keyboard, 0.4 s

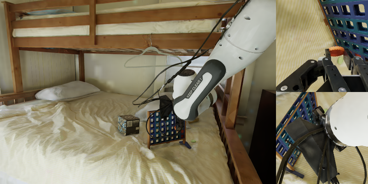R 230 342 777, 11 89 45, 6 -46 89, 29. Camera 609, 1 20 98, 100 -4 0

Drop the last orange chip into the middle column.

> a4 r40 w10 i2 e11 j13 x29
